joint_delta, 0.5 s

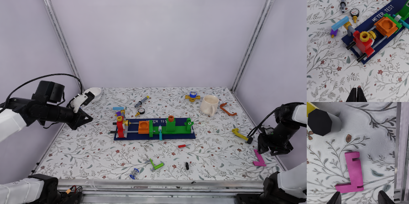R joints -25 82 46 -54 1 -15, 194 -489 52, -1 -1 -100, -17 -99 1, 46. L joints -11 58 52 -46 19 22, 255 293 206, 52 -43 -74, -65 -76 0, 0. Camera -173 6 660, 77 2 -64, 1 -100 -2

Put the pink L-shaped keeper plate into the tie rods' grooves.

R514539471577493457500 L500500500499500500500
